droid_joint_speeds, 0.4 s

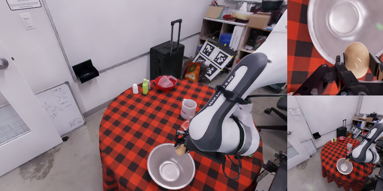R joints -22 38 41 -141 48 201 20, 498 131 114, 32 20 -93, 81 45 38, 43. Camera 313 486 719, 59 -50 -63, -67 -74 -4

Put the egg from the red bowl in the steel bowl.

[0.46, 0.33, -0.24, 0.34, -0.09, 0.03, 0.03, 0.96]
